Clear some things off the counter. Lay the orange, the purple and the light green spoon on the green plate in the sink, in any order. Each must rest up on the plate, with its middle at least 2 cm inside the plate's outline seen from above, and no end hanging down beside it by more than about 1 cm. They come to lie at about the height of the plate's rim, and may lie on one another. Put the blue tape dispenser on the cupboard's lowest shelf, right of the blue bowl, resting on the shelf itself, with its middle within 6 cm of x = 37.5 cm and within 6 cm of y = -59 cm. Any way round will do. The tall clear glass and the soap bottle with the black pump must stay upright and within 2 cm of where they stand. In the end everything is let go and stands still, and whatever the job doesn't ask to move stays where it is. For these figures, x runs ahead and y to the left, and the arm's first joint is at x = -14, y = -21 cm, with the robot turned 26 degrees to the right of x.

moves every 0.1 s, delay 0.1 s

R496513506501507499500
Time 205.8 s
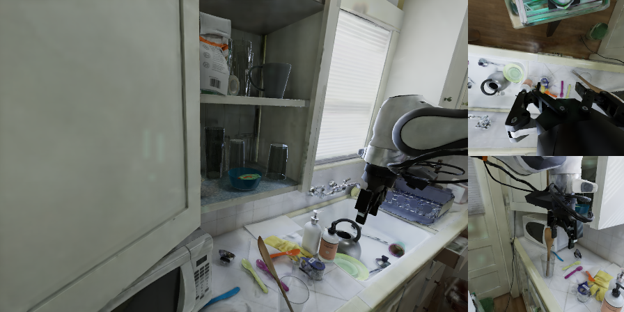C515 R601582373495600500418496443087e659501267

R492525511502515497500
R488536517503522496500
R487542520504525495500
R489542521505527494500
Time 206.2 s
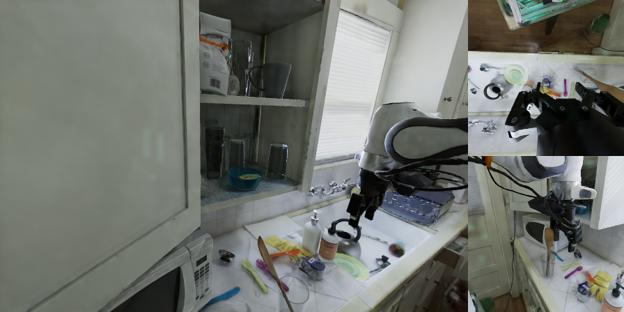C515 R599586374496600502413498451087e657500269

R491541521506528494500
R493537521507528494500
R494535521507528495500
R495533521507528495500
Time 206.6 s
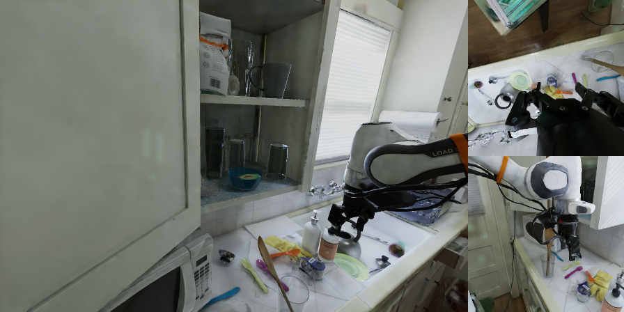C515 R594600380503600506402504479087e648497276

R495531520508528495500
R495530520508528495500
R495529519508528495500
R495529518508527496500
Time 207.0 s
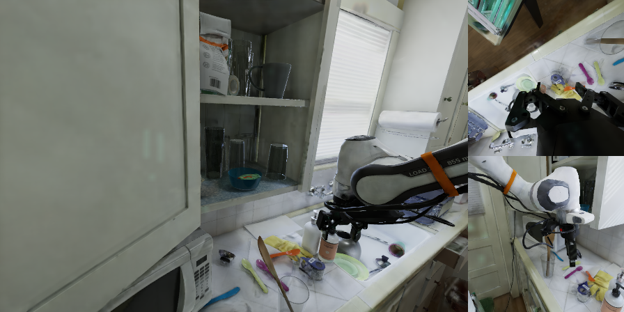C515 R592609384509599511401508506087e641496282

R495527519509527496500
R495526520509527496500
R495525520509527496500
R494523521509527496500
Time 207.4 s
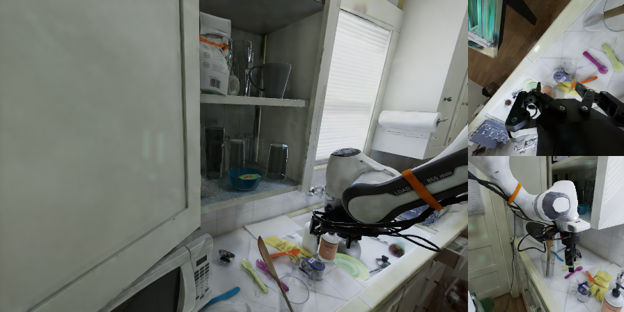C515 R590617387516598515406511533087e635496289

R493523522509527497500
R492523522509527497500
R492523522509527497500
R491523522510527497500
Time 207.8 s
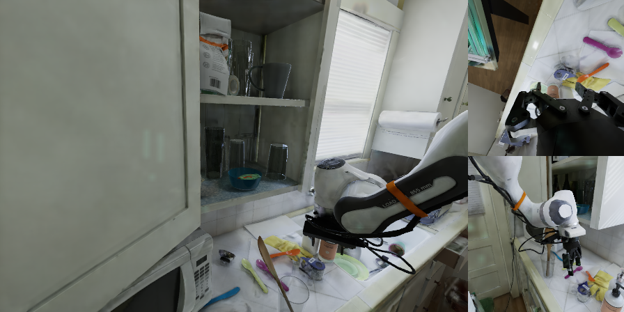C515 R589624391524596517419510557087e630497297

R491522521510527497500
R494516517507520498500
R495514516506518498500
R497511516506517497500
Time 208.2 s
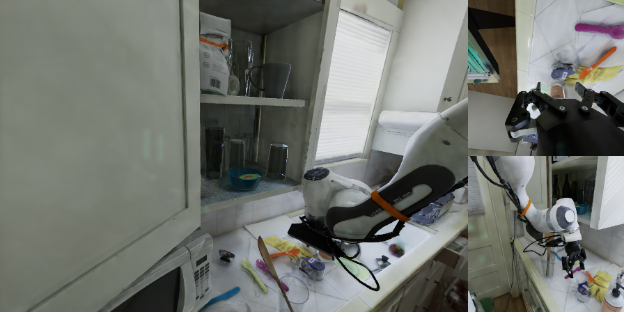C515 R586631394530594518434506575087e625499306

R497510515506517497500
R498507512505512497500
R497506510504511497500
R498506509504510497500
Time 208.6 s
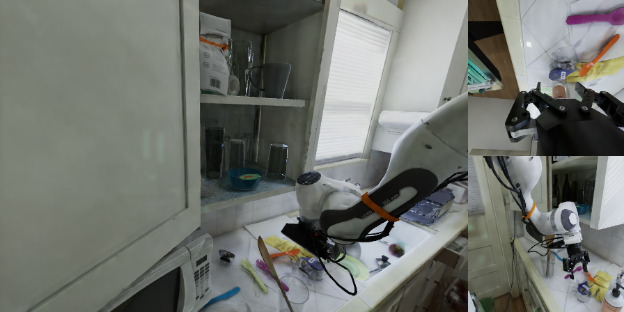C515 R586634397533593517446503584087e623501311

R497505509504511497500
R497506509504511497500
R497507509505511497500
R498505509504508497500
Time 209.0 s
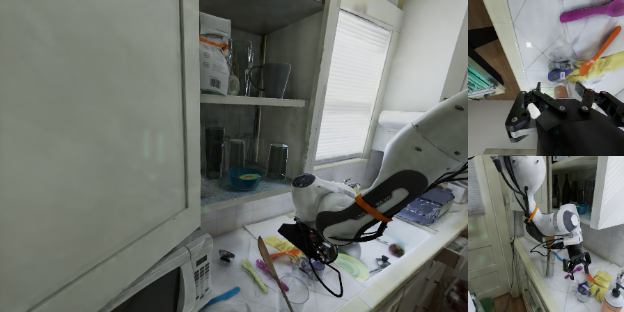C515 R585637398535592517454502589087e621502314

R499502507503506497500
R500499507502503497500
R501497506502502497500
R501497506501501498500
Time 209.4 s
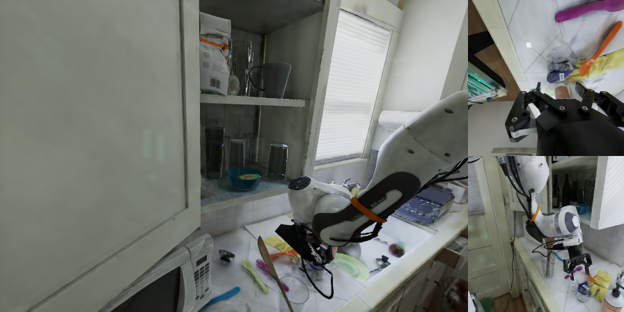C515 R584638399537591516459501591087e620503316

R501497505
R500498504
R500499503
hold
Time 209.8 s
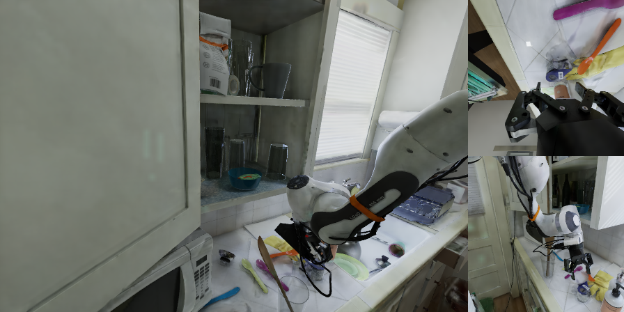C515 R585637400538591517459500591087e619503316

hold
hold
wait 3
R504512500500502500500
R508523501500503500500
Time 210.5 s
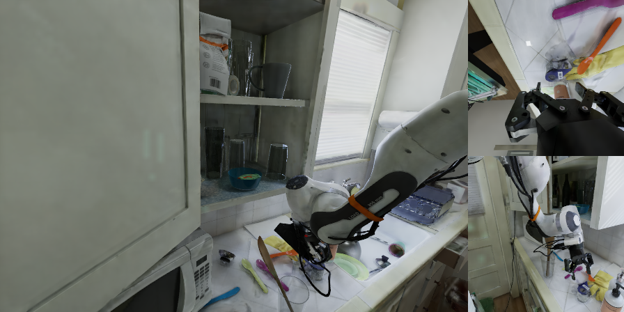C515 R585637400539591517459500591087e619503317

R507523501
R506527502
R503527503501501502500
R502524503
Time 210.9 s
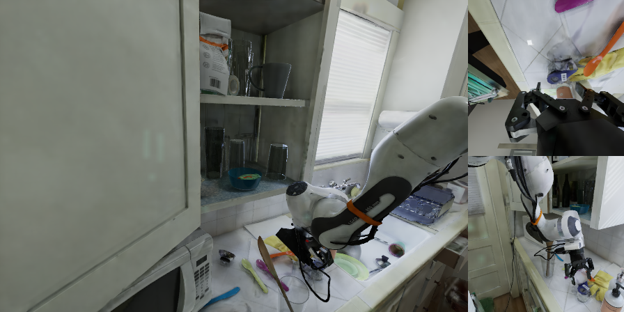C515 R588643400541590515462502593087e618505320

R501522503
R501519502
R500516502
R499514502
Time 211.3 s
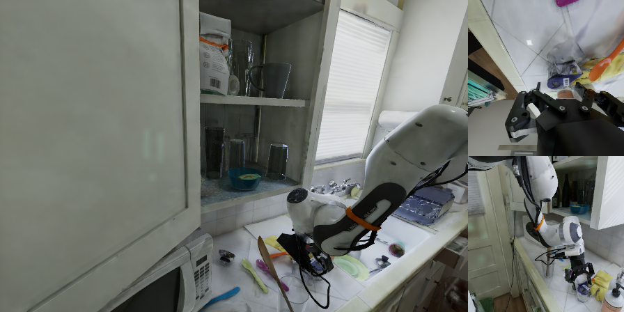C515 R589649401541590515463501593087e616508324

R499512502
R499511502
R499511502
R498510502
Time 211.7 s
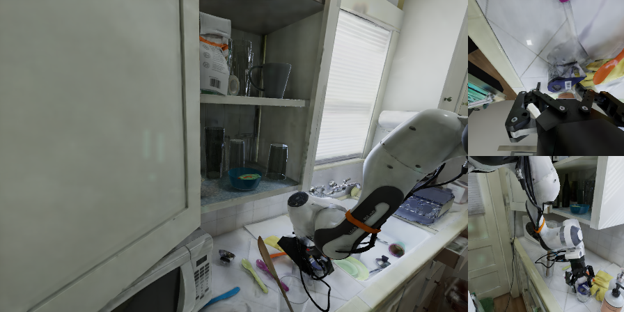C515 R590652401541590515463501593087e616509326

R497508502
R496506501
R496504501
R496502501
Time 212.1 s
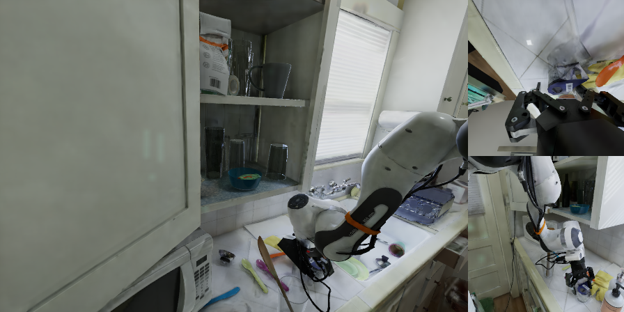C515 R591654401541590515463501593087e615509327

R496502501500500502460
R496502501500500502460
R497502501500500502460
R498502500500500501460
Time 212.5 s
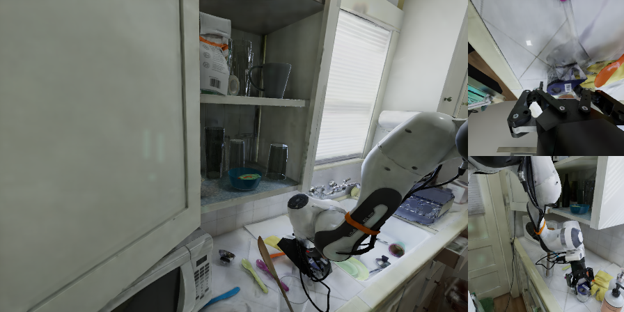C515 R590654401540590516463501593071e615510327

R499501499500500501460
R500499498500500501460
R500498497500500500460
R501498497500500500460
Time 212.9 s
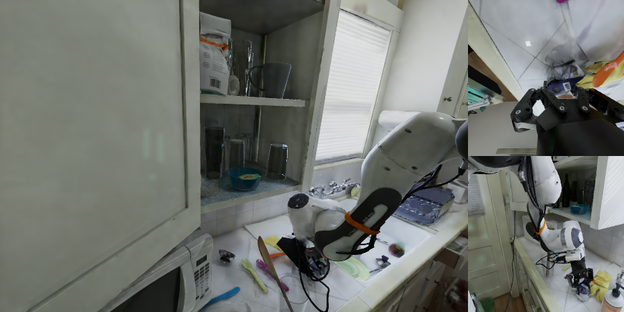C515 R590654402540590516463500593059e615510327

R501498497
R501498497
R501498497
R501498497
R501498497
R502498497
R502498498
R502498498
R502498498
R502498498
R501498499
R501498500
hold
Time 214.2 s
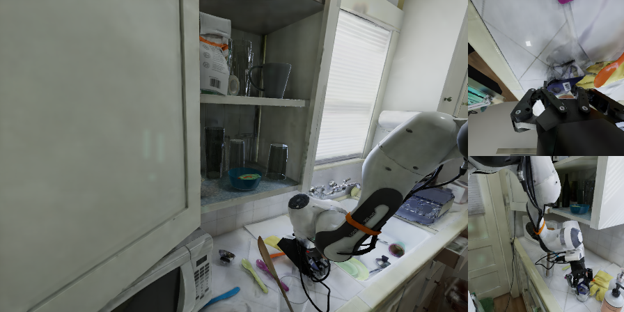C515 R590654401540590516462500593059e615509326

hold
hold
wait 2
R500485500
R500470500
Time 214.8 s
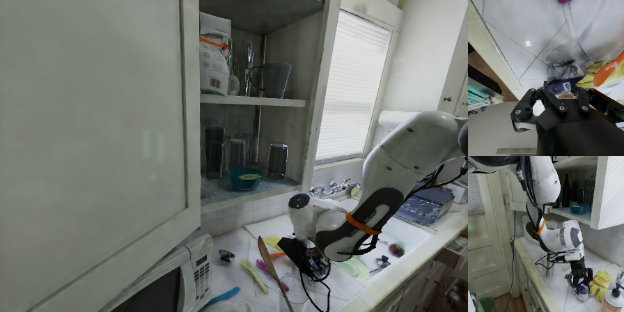C515 R590654401540590516462500593059e615509326

R498450496499496500490
R495435492498491501490
R491430484497483501490
R489431477497477501490
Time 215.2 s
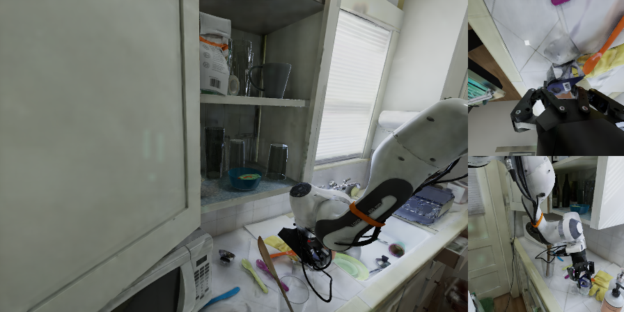C515 R589641402539590518460499592059e619504318

R487435473497473501490
R487440471497471501490
R486441473497471500490
R485441475497470500490
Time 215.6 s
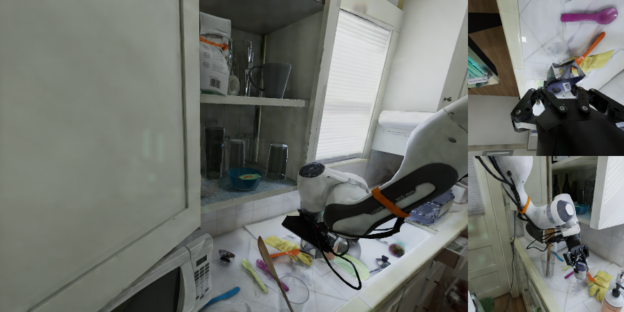C515 R584624398533591525441498581059e625498304

R483439477497470500490
R481437479497470500490
R478434481498470500490
R476432484498470500490
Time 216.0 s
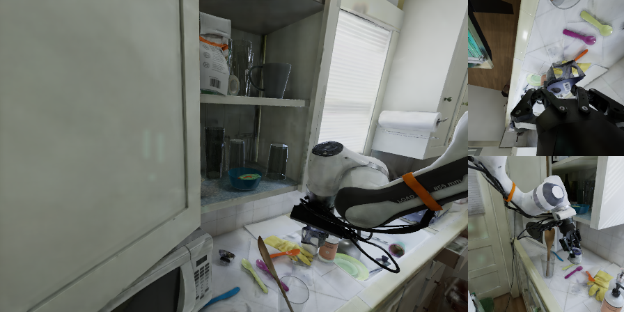C515 R578604392523592533419499559059e634496287

R474430487498470500490
R471427491499471499490
R467426497499473499490
R463426501499474498490
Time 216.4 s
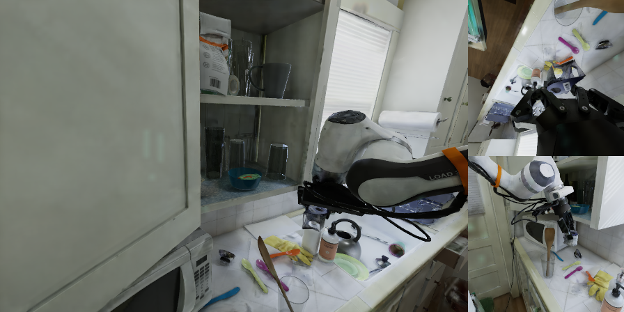C515 R571584388512591539406498534059e642497277

R459429507499477498490
R457432512499479498490
R455446518499482498490
R453459523498485498490
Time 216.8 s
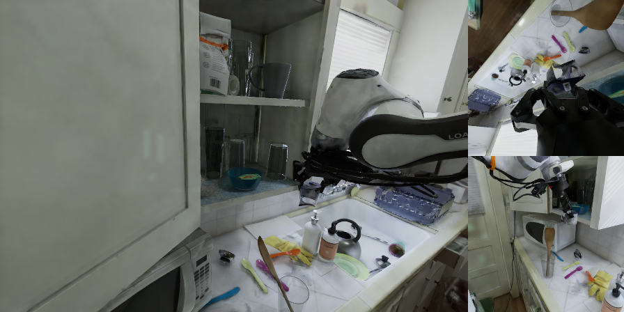C515 R562562388504590544401498514059e645497276

R451479530497488497490
R449493536497491497490
R454506539496493498490
R461513539497495498490
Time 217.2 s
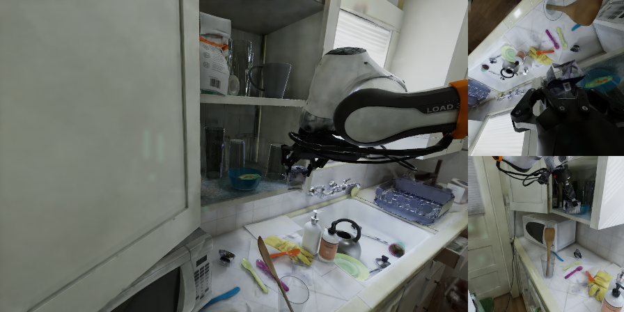C515 R553554392500589545400498504059e641496281

R468514536497496498490
R475512533498497499490
R481509530499497499490
R485507527500497500490
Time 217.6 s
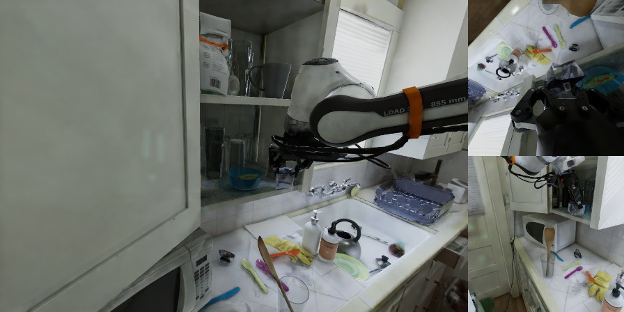C515 R546558401501590543400500503059e633496290

R488506525500496500490
R489505522500496499490
R490505521500497499490
R489505520500497499490
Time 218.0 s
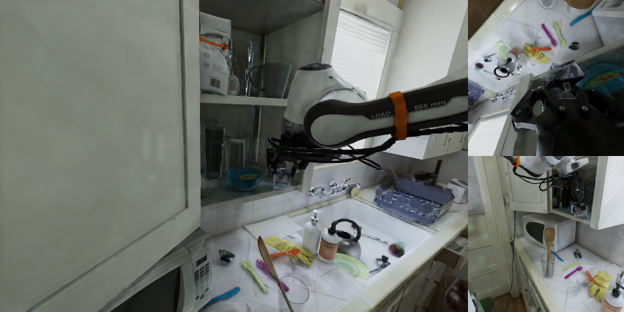C515 R545560404501591542400500503059e631496293

R489506520500497499490
R490506520500497499490
R490505519501496500490
R490503517501496500490
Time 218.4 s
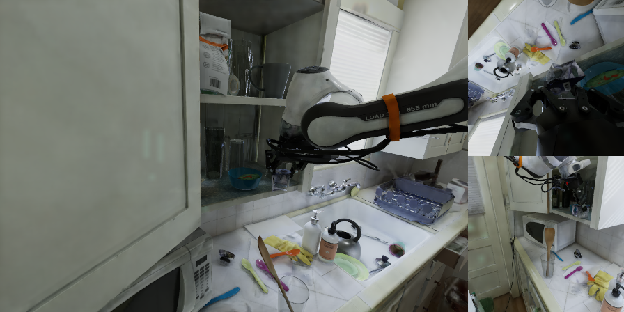C515 R545562406501591542400500504059e630496294

R491502515501496499490
R491501513500497499490
R491501512500497499490
R491501512500497499490
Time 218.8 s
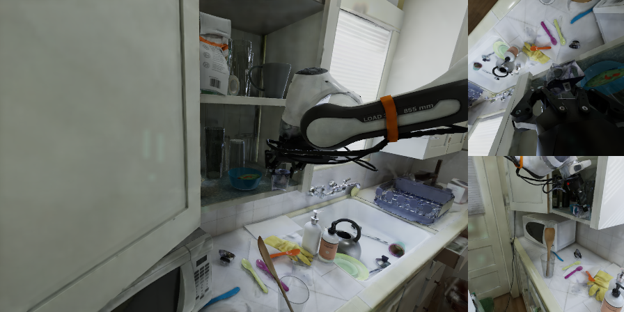C515 R545562407501591542400499503059e629497295

R492502511
R494502509
R496501505
R498500501
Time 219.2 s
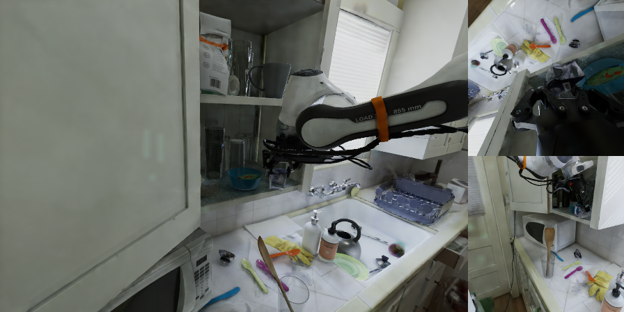C515 R543563410501591542400500501059e628497297

R499498498
R500498497
R501499497
R502500497
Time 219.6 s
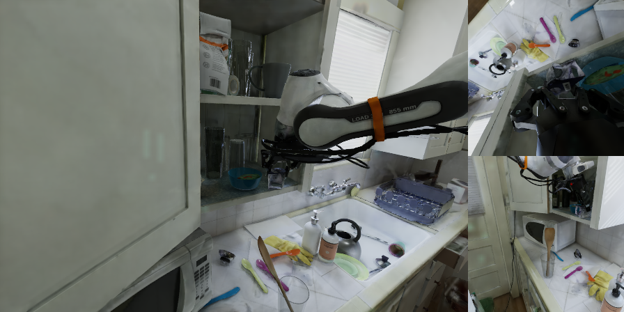C515 R542562411500591542400500500059e627497298

R503500497
R503500497
R503500497
R502500497
R502500497
R502500497500500500514
R502500497500500500513
R502501497500500500513
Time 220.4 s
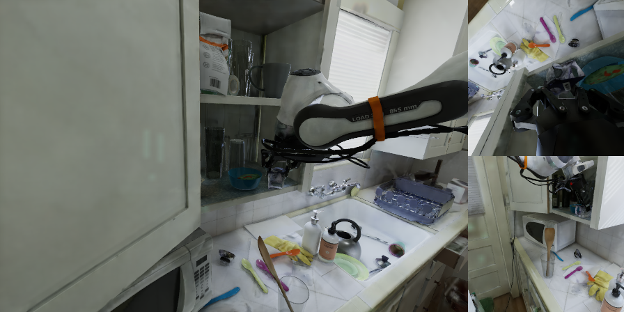C515 R542562411500590543400500500062e627497298

R502502497500500500509
R502503498
R501503499
hold
